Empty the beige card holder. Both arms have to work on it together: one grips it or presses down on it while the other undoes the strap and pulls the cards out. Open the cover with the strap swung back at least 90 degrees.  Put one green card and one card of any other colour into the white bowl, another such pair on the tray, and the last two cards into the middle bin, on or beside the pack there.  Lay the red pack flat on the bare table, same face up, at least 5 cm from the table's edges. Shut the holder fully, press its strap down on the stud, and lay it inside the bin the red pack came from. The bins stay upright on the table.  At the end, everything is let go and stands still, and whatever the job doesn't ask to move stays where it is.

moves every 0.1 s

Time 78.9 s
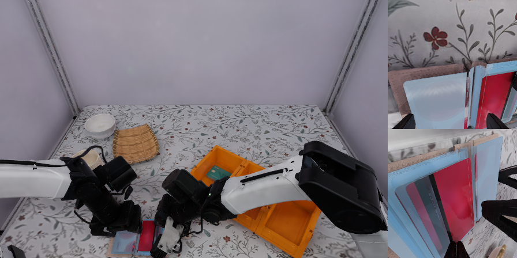C540 R468660340431571517431429514000 L452659331526597497597474497072

R513515494498500492500 L506482501499501490500
R512514494498500493500 L505486501499501492500
R512514494498500493500 L504492501500502495500
R512514494498500493500 L503498501500502498500
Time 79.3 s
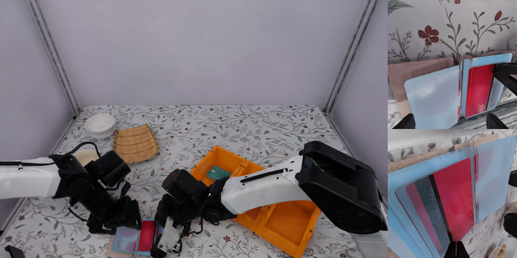C540 R468660340431571517431429514000 L453655331532595497595468499072

R512514494498500493500 L502500501
R512514494498500493500 L502500502
R512514494498500493500 L502500502
R512513494498500493500 L502500502
R512514494498500493500 L502500502
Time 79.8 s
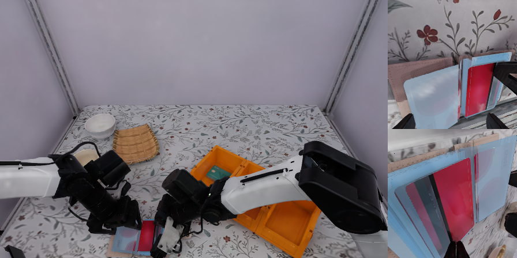C540 R468660340431571517431429514000 L453655331533594497594467498072

R512514494498500493500 L502500502
R512514494498500493500 L502500502
R512514495498500493500 L502500502
R511513494498500493500 L503499502
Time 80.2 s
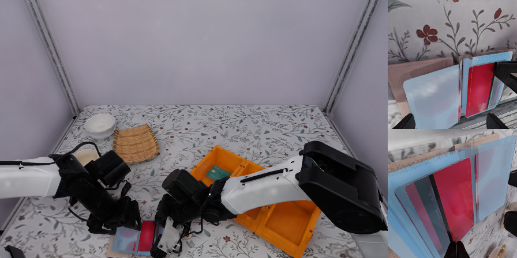C540 R468660340431571517431429514000 L453655331533594496594467497072

R511513494498500493500 L502500502
R511513494498500493500 L505497502
R511513495498500493500 L507494502
R511513495498500493500 L509491502500500498500
R511513494498500493500 L511489503501499496500
R511513494498500493500 L512488503501499493500
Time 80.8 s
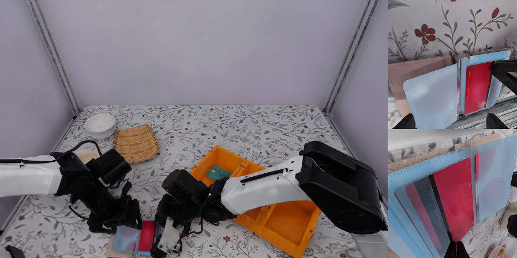C540 R468660340432571517431429514000 L453654331532594495595467497072

R511513495498500493500 L514487503501499490500
R511513495498500494500 L516485503501499485500
R511513495498500494500 L519483502501499480500
R511514494498500494500 L517486502501500482500
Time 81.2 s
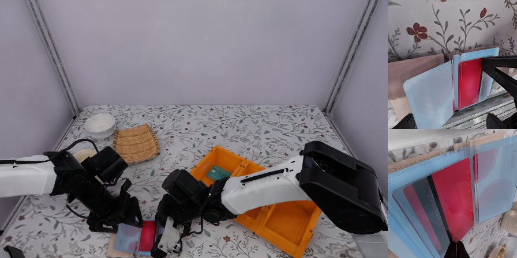C540 R468660340432571517430430514000 L454651331540592495592460498072

R510513494498500494500 L515491502502500486500
R510513495498500494500 L513495502502501491500
R510513494498500494500 L511498503502501493500
R510513494498500494500 L511499503502501494500
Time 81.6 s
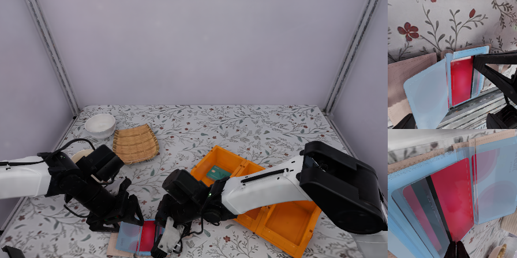C540 R469660340432571518430430514000 L455650331544590494590456499072

R510513494498500494500 L510499503502501494500
R510513494498500494500 L510499503502501494500
R510513495498500494500 L510499503502500494500
R509513495498500494500 L510499503502501495500
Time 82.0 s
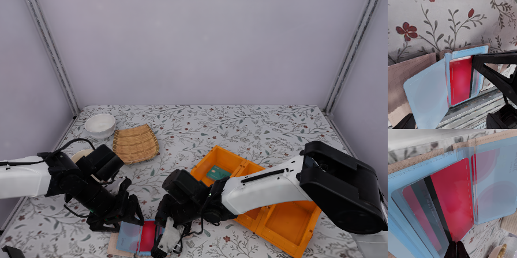C540 R469660340432571518430430514000 L456650331545589494589455499072

R509513495497500494500 L509499503502500495500
R509513494497500494500 L509500503502500495500
R509513494498500494500 L508497503502500494500
R509513494498500494500 L507495502502500494500
R509513494497500494500 L508492502502500493500
R509513494497500494500 L507491502502500492500
R509513494497500494500 L508492502502500492500
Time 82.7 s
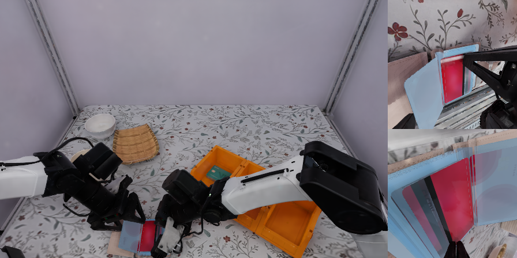C540 R469660340432571518430430514000 L458647331550586494586449498072

R509513494497500494500 L509494502502500492500
R507508494498500496500 L504499502501499496500
R505503495498500498500 L498505502
R506497495498500499500 L493508501501497503500
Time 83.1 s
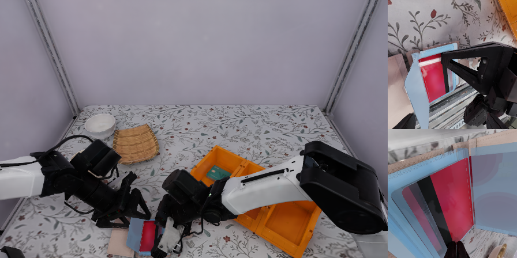C540 R469660340432571518430430514000 L462643331559580493580441495072

R506492494499500500500 L491510501501496505500
R516488494 L488512501500496506500
R523484495 L486514500500496507500
R533483496 L491511499499496504500
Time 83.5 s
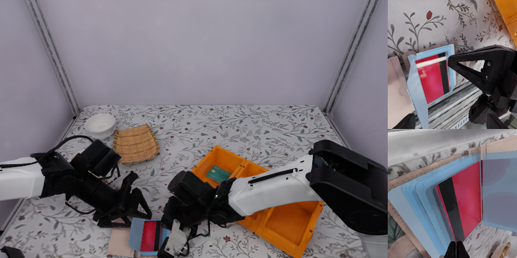C540 R475661337435574517428433515000 L462644331560580493580440495072

R536481499 L496507500499496500500
R533476504501499505500 L504500503501496496500
R524465509503499509500 L509496505502497493500
R516468509503499509500 L511494505502498492500
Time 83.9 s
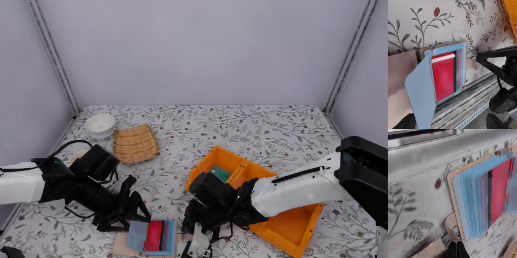C540 R489661335439578516424437518000 L462646330561579494579439497072

R503471508503498509500 L514494503501499491500
R493472507503498510500 L517495502501499491500
R486471507503497511500 L519498501500499492500
R486471507503498511500 L519500500500500493500
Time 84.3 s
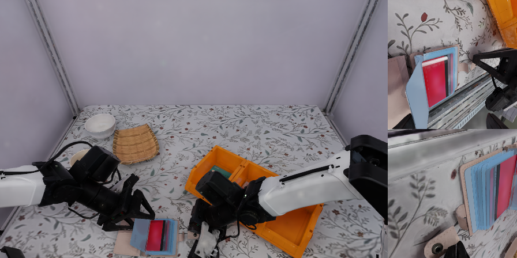C540 R492661335440579515424438518000 L466646331567574496574433498072

R486471507503498511500 L517501500500500494500
R485471507503498511500 L512501500500500496500
R486472507504498510500 L510501500
R487477506504499509500 L511502500
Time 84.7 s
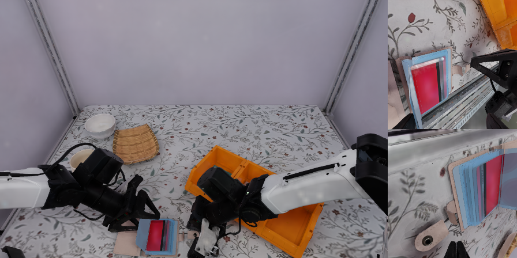C540 R491658336436576515426434517000 L469646332569572496572430498072

R489484505503499506500 L511505499
R492491503502500504500 L511506499
R495496502 L508505500
R496497502 L505502500
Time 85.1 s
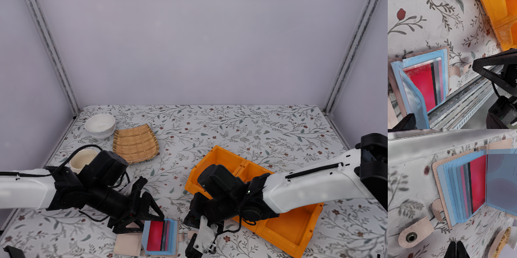C540 R489655336433572516429431515000 L471647331570571495571430498072

R497498502 L503501501
R498499502 L501502501
L501502500
L501502500
